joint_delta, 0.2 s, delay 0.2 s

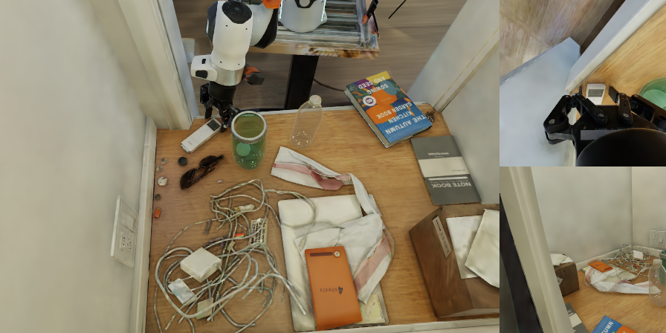R joints -16 27 -16 -141 -40 185 52, 470 -240 16, 23 -20 -95, 65 76 0, 65. Camera 1009 -83 815, -45 -5 -89, -10 100 0

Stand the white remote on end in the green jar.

R501504499503500501501497
